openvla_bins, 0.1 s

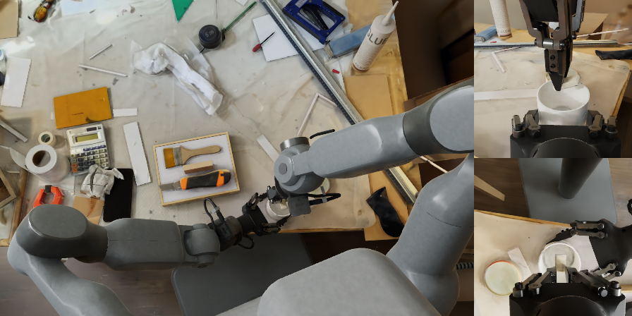R 118 110 1125, 0 29 96, -98 20 -6, 16. L 122 128 1183, 75 -31 59, 52 82 -24, 71. Camera 1193, 0 -28 -96

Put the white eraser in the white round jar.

128 130 133 128 128 128 0 128 128 128 128 128 128 88
